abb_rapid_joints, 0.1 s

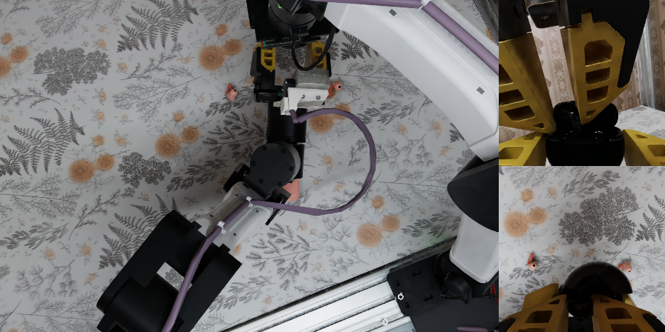R joints 22 115 116 -80 12 35, 399 -167 185, 25 -12 -96, -22 -97 6, 15. L joints -62 146 86 81 -33 21, 391 -173 159, 87 -39 30, -36 -92 -14, 49. Camera 133 -6 762, 18 -8 -98, -36 -93 1
T_ROB_R: MoveAbsJ [21.6,114.6,115.7,-79.7,11.9,34.9], vmax, fine, tool0;
T_ROB_R: g_MoveTo 15.3;
T_ROB_L: MoveAbsJ [-62.1,145.6,85.6,81.3,-33.3,21.3], vmax, fine, tool0;
T_ROB_L: g_MoveTo 48.9;

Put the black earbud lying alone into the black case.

T_ROB_R: g_MoveTo 11.9;
T_ROB_L: g_MoveTo 43.4;
